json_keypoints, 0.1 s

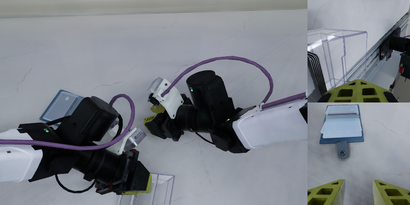R 320 -10 65, 42 74 -52, 87 -48 2, 32. L 134 2 90, -19 -75 -63, -12 -62 78, 0. Camera -98 -5 710, 58 -2 -82, -3 -100 0
{"right": {"points": [269.5, -99.2, 127.8, 297.6, 2.3, 64.8, 342.9, -22.8, 65.9]}, "left": {"points": [156.7, 92.2, 165.2, 132.8, -4.3, 97.3, 135.2, 8.1, 81.8]}}

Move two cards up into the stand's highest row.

{"right": {"points": [269.2, -96.5, 123.2, 294.8, 4.2, 57.8, 340.4, -20.6, 58.0]}, "left": {"points": [157.5, 99.3, 152.6, 132.0, 5.1, 82.2, 134.7, 17.8, 67.0]}}
